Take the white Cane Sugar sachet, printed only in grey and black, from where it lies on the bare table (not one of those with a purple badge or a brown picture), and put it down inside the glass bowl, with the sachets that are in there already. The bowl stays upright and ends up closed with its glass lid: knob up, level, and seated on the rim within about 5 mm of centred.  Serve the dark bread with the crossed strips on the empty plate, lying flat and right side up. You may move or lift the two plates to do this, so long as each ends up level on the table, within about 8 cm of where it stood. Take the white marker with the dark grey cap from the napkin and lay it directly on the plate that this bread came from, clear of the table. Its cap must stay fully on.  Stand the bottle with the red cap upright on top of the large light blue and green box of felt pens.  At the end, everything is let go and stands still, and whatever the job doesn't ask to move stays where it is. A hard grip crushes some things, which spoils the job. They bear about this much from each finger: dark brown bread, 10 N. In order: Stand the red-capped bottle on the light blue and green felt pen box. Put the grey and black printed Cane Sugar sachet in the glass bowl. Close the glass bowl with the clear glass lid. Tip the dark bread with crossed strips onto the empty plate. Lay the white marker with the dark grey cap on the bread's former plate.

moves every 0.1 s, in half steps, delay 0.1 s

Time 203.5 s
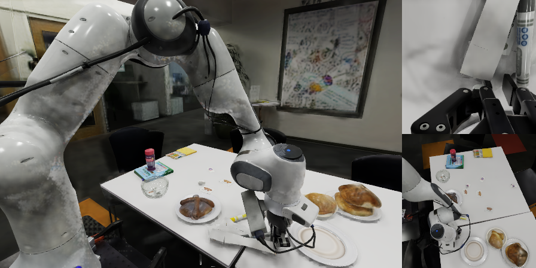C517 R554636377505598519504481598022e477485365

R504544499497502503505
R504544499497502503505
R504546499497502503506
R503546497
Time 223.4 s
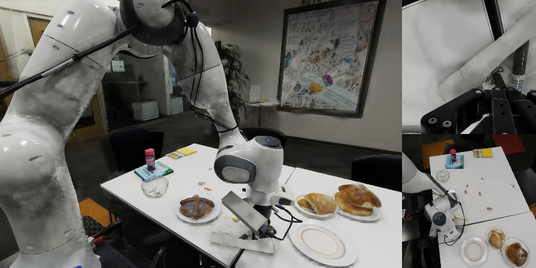C517 R538635380497600509448491585000e471479367

R491488497
R494492498
hold
hold
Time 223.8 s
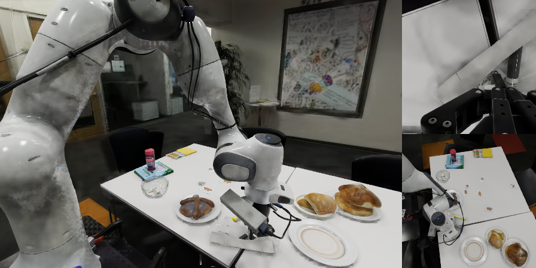C517 R536633380496599510447490584000e469477366

R502504501
R502504501
R504504501
R504504501
R504504501
R504504501
R504504501
R504504501
R504504501
R504504501
R504504501
R504504501
R504504501
R504502501
hold
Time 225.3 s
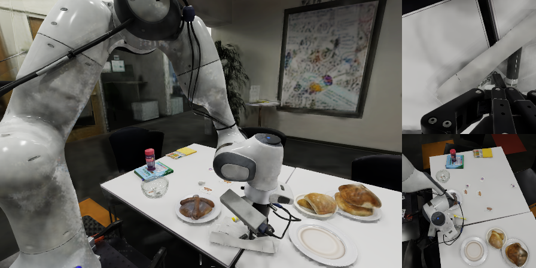C517 R536633380496599509447490584000e469477366

hold
hold
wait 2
R490502499499510502500
R481502500499518504500
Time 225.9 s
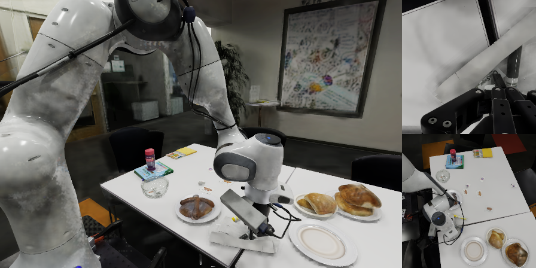C517 R537633380496599509448490585000e470478366

R479510499499516504500
R479516499499512502500
R484520497499508502500
R489522496
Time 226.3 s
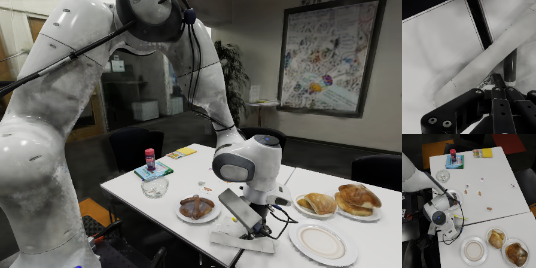C517 R535635380494599509453490588000e470478367

R492524497
R494528500
R494532500
R492538499
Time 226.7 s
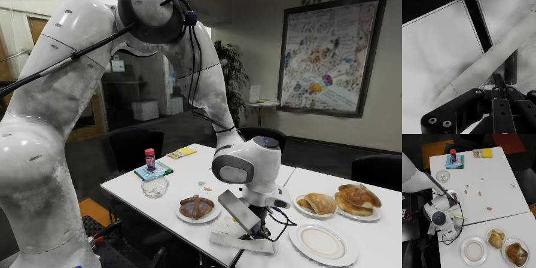C517 R534636380494599509454490588000e470479367

R491538501
R491538501
R490538503500500500514
R489538502500500500505
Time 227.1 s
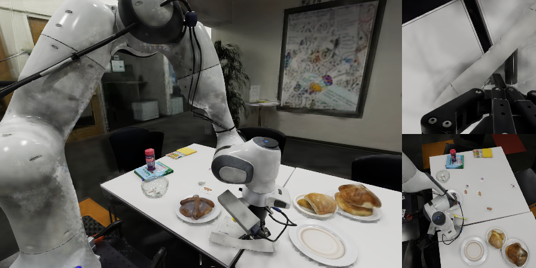C517 R535636380495599509455490589001e470479367

R487540502500500500505
R481544500
R482542498499500502505
R480544497
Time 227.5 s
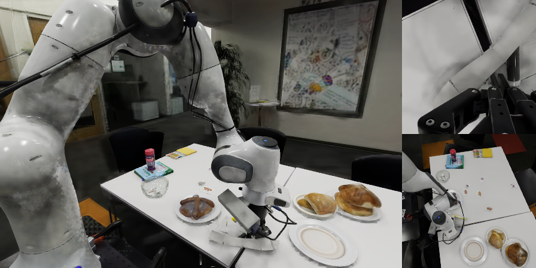C517 R535636381496599509455490589007e470479367

R479544499499500502505
R477546499
R477546499499500502505
R475548498
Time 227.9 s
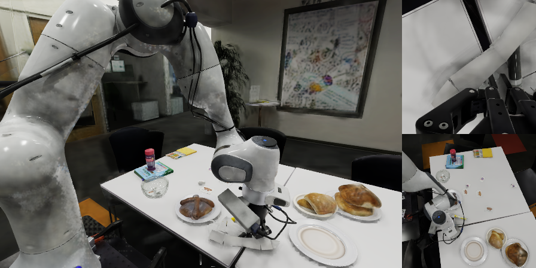C517 R536636382497599510455490589012e470479367

R475548500499498504505
R473548499
R470550500499498504505
R470550500
